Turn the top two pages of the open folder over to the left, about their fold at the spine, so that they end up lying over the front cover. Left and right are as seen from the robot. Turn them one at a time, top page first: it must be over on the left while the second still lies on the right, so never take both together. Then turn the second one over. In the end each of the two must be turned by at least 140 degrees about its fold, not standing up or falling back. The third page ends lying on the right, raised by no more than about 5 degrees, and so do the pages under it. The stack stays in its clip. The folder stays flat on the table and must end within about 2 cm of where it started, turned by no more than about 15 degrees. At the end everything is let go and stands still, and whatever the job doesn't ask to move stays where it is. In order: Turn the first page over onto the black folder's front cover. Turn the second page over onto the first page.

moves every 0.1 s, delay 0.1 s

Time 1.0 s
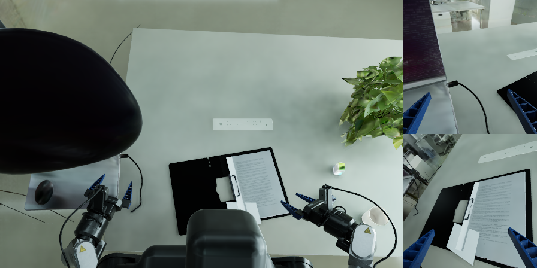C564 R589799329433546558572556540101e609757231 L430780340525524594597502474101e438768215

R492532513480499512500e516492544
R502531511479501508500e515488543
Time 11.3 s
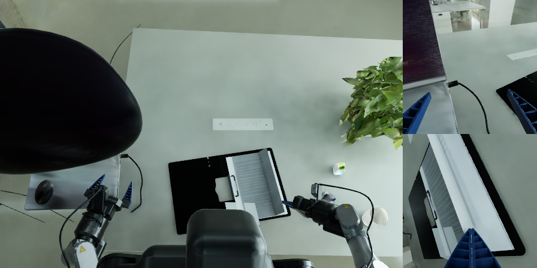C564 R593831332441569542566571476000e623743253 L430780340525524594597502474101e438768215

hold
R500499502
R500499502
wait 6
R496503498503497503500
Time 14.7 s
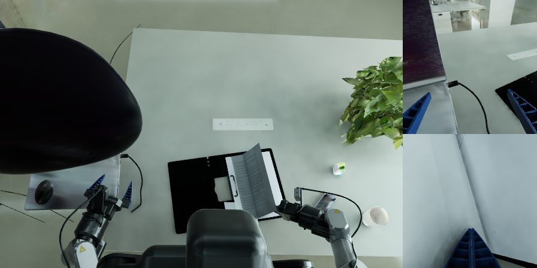C564 R572830329421547539544588483000e614755254 L430780340525524594597502474101e438768215

R493491497
R491490497
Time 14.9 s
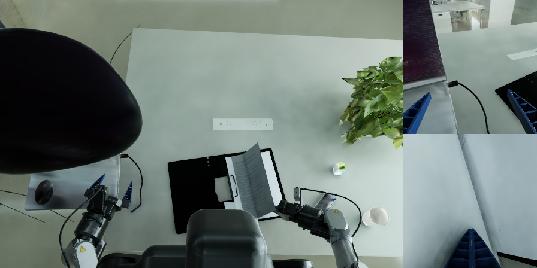C564 R570828329421547539544588483000e615754253 L430780340525524594597502474101e438768215

R494493497
R493495496
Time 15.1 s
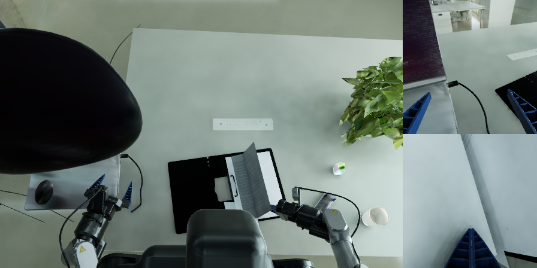C564 R568826328421547539544588483000e616753251 L430780340525524594597502474101e438768215

R490495496
R488495495
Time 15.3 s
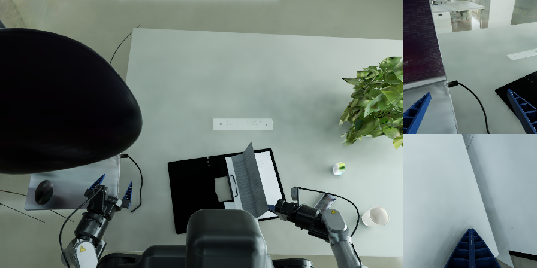C564 R566825328421547540544588483000e617752250 L430780340525524594597502474101e438768215

R492497496
R491499495
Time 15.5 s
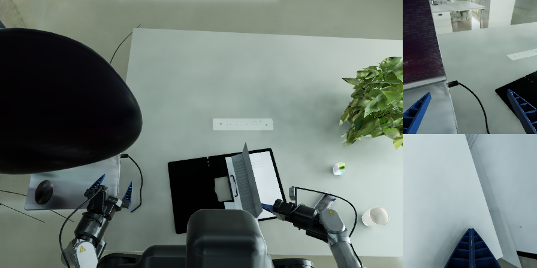C564 R564824328421547540544588483000e617752249 L430780340525524594597502474101e438768215

R488499495
R486498494
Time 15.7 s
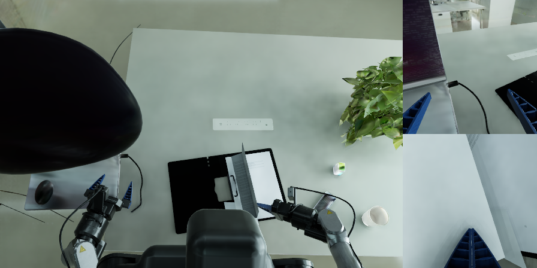C564 R562823328421547540544588483000e617751248 L430780340525524594597502474101e438768215

R490499495
R490502495
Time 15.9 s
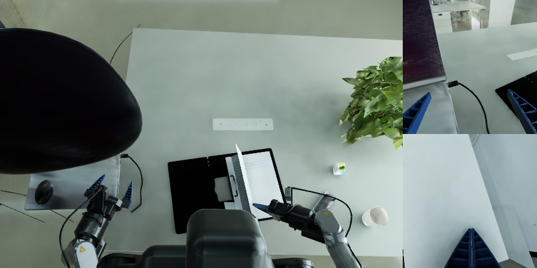C564 R559823327421547540544588483000e617751247 L430780340525524594597502474101e438768215

R488504494
R485503494
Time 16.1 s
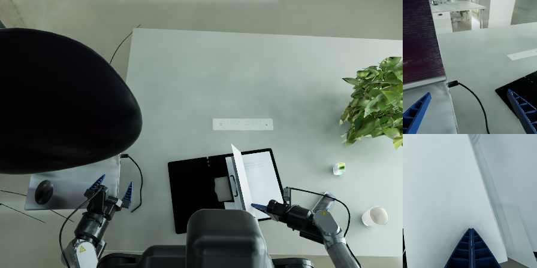C564 R558823327421547540544588483000e617751247 L430780340525524594597502474101e438768215

R489502495
R490503495
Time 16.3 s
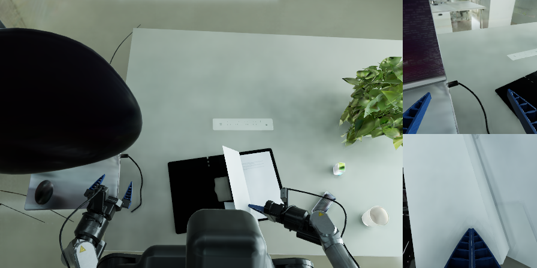C564 R555823326421547540544588483000e617752247 L430780340525524594597502474101e438768215

R489505495
R488505495
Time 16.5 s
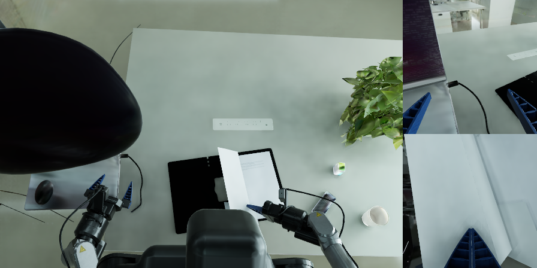C564 R553824326421547540544588483000e617752246 L430780340525524594597502474101e438768215

R490504496
R492503497
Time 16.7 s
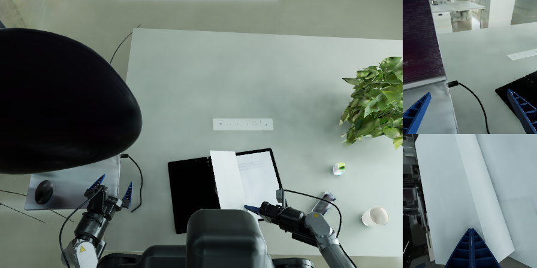C564 R551825325421547540544588483000e616753246 L430780340525524594597502474101e438768215

R493503497
R493504497
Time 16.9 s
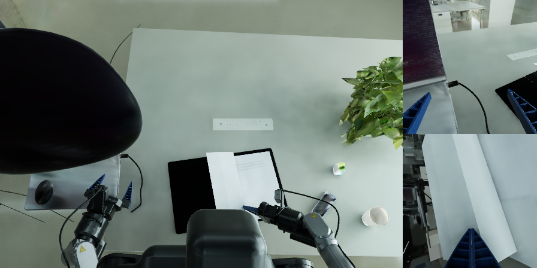C564 R550825325421547539544588483000e616753246 L430780340525524594597502474101e438768215

R492504497
R493503497
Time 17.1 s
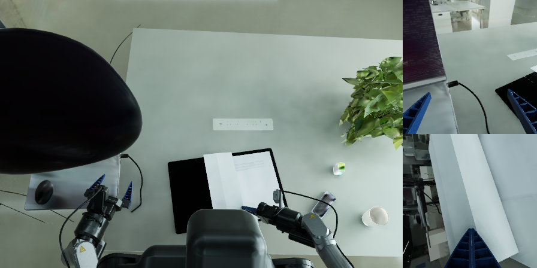C564 R549826325421547539544588483000e615754246 L430780340525524594597502474101e438768215

R494503497
R494502497
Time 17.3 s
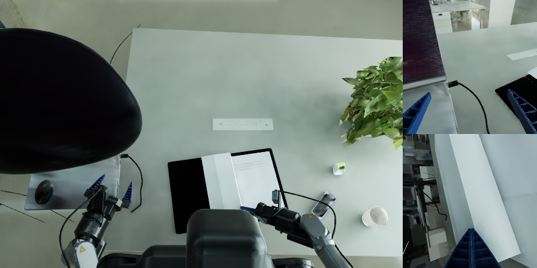C564 R547826325421547539544588483000e615754246 L430780340525524594597502474101e438768215

R495502497
R495502498
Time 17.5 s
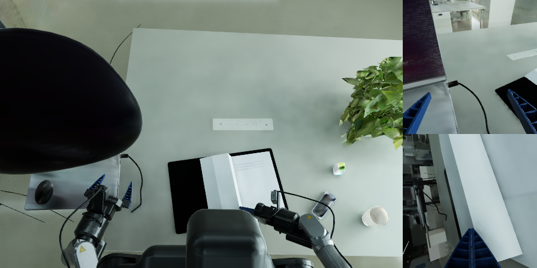C564 R547826325421547539544588483000e615754246 L430780340525524594597502474101e438768215

R496503498
R497502498
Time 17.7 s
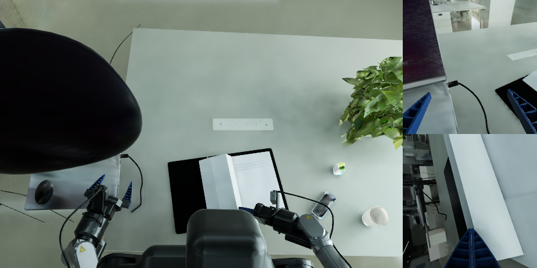C564 R546827325421547539544588483000e614755246 L430780340525524594597502474101e438768215

R497502498
R496503498
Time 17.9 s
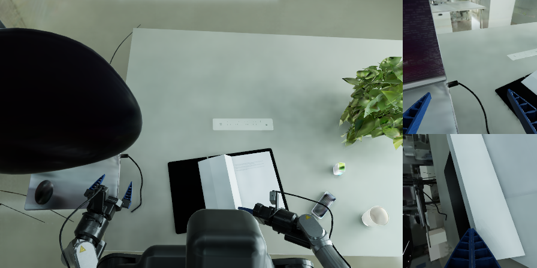C564 R545827325421547539544588483000e614755246 L430780340525524594597502474101e438768215

R496502497
R496502497
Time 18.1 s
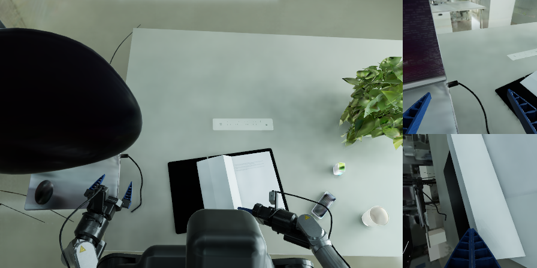C564 R545827324421547539544588483000e614755246 L430780340525524594597502474101e438768215

R496503498
R495503497
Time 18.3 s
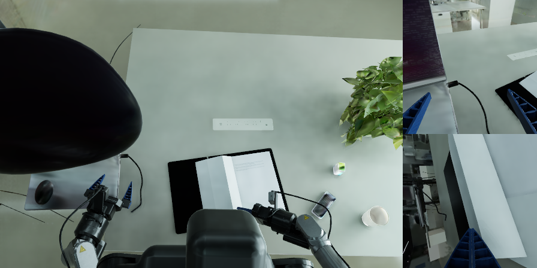C564 R544827324421547539544588483000e614755246 L430780340525524594597502474101e438768215

R496503498
R496503497
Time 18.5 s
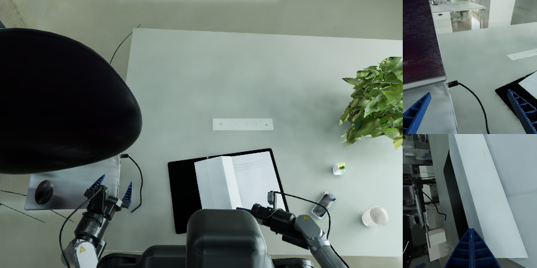C564 R543828324421547539544588483000e613756246 L430780340525524594597502474101e438768215

R497502498
R499501498
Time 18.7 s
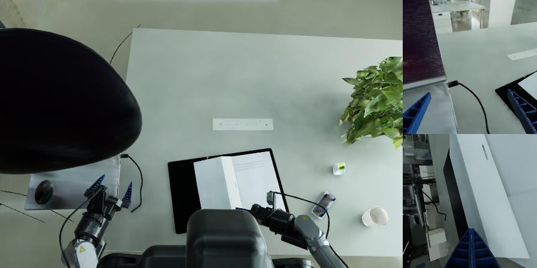C564 R543828324421547539544588483000e613756246 L430780340525524594597502474101e438768215

hold
hold
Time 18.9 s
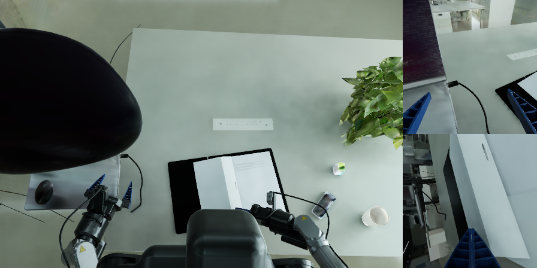C564 R543828324421547539544588483000e613756246 L430780340525524594597502474101e438768215

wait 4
R515506502502497494500e505495505
R556517509507489480500e515482518
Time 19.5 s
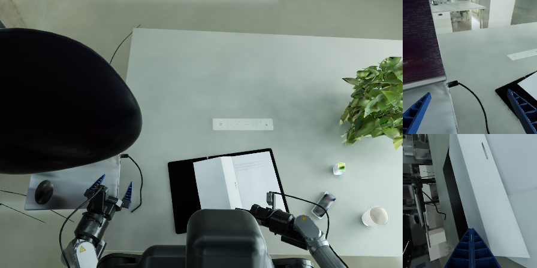C564 R544829323422549538547587485000e615754248 L430780340525524594597502474101e438768215

R606520522511482465500e524466531
R640507533511481458500e527455536
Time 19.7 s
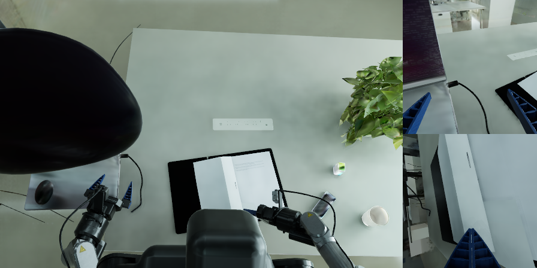C564 R565835325431565531568573498000e619748252 L430780340525524594597502474101e438768215

R639487536508484461500e522454531
R598480527505491474500e513467520
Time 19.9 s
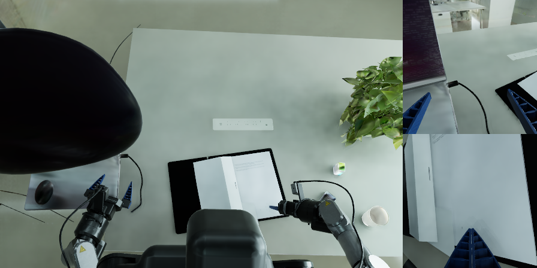C564 R595834331449582527586550511000e624740258 L430780340525524594597502474101e438768215

R540486514503497490500e505486508
R508497503
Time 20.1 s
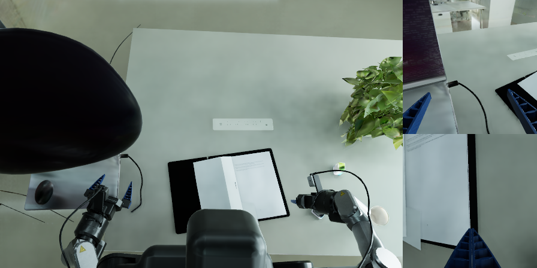C564 R605830334456585528590542514000e625736260 L430780340525524594597502474101e438768215

hold
hold
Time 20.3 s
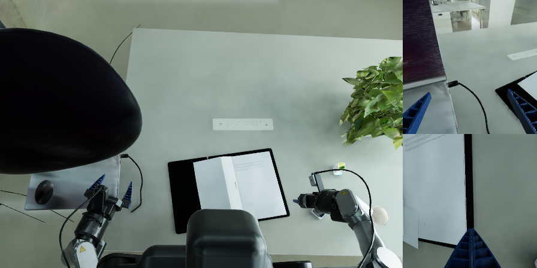C564 R605830334456585527590542514000e625736261 L430780340525524594597502474101e438768215

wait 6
R497504499
R495509499
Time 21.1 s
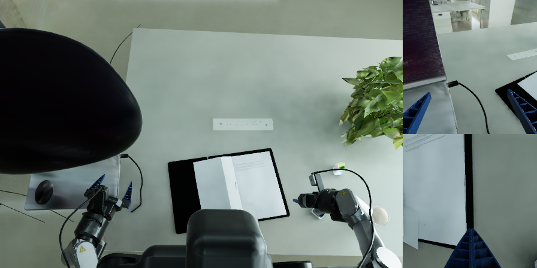C564 R605831334456585528590542515000e625736261 L430780340525524594597502474101e438768215

R494510498
R494510498
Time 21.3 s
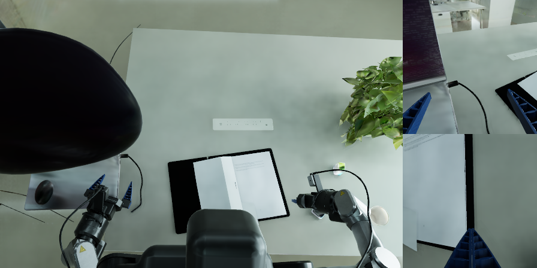C564 R604832334456585528590542515000e625737261 L430780340525524594597502474101e438768215

R495509499
R496509498
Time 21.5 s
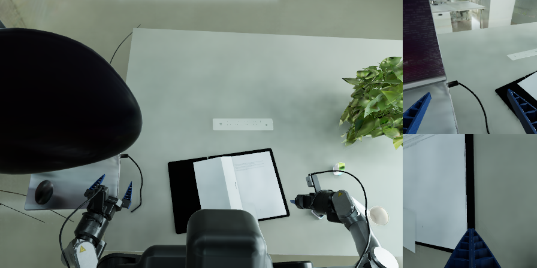C564 R603834334456585528590542515000e624738261 L430780340525524594597502474101e438768215

R497507499
R496507498
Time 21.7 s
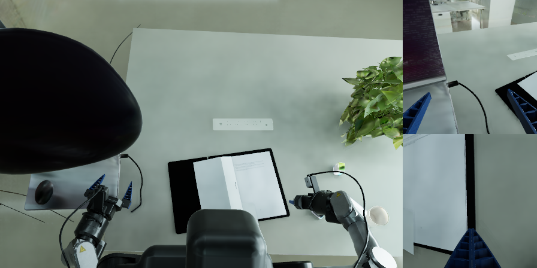C564 R602836334456585528590542515000e624739261 L430780340525524594597502474101e438768215

R496506499
R497506498
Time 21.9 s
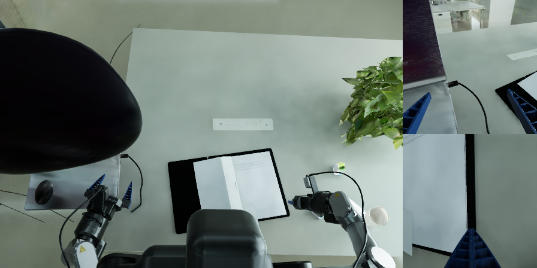C564 R601837334456585528590542515000e623740261 L430780340525524594597502474101e438768215

R498505499
R498505499
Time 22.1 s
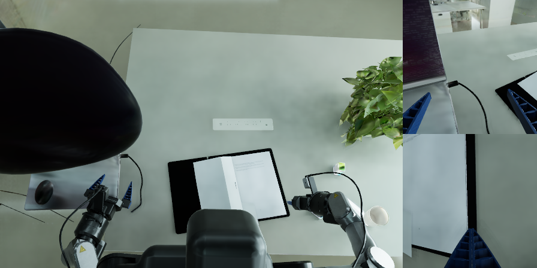C564 R601838333456585528590542515000e623740261 L430780340525524594597502474101e438768215

R498504499
R498504499
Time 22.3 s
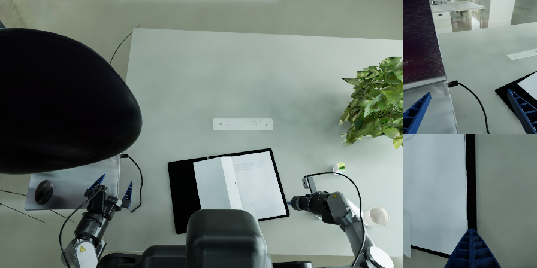C564 R600838333456585528590542515000e623741261 L430780340525524594597502474101e438768215

R498504499
R498504499
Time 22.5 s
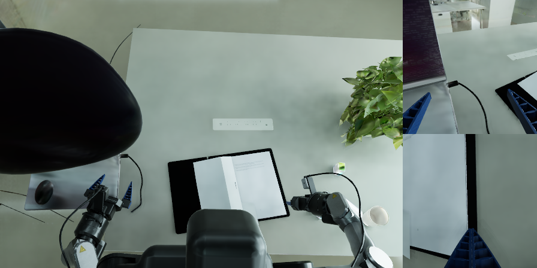C564 R600839333456585528590542515000e622741261 L430780340525524594597502474101e438768215

R499504499
R499505499
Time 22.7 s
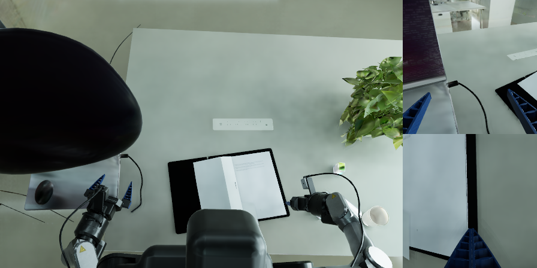C564 R600840333456585528590542515000e622742262 L430780340525524594597502474101e438768215

R498505499
R498503499
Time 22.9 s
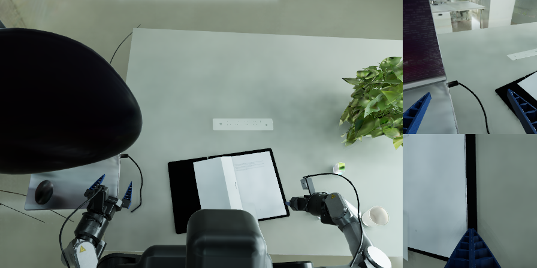C564 R599841333456585528590542515000e622742262 L430780340525524594597502474101e438768215

R499503499
R500504499
